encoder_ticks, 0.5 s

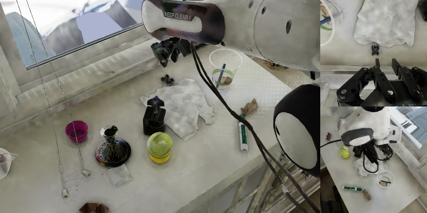R joints 30 13 -30 -104 12 128 -18, 669 44 116, 22 6 -97, -25 97 0, 34. Camera -6 360 744, 62 -26 -74, -39 -92 0
2394,2191,1709,864,2179,3501,1846,34

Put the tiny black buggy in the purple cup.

2358,2286,1718,953,2231,3482,1780,34
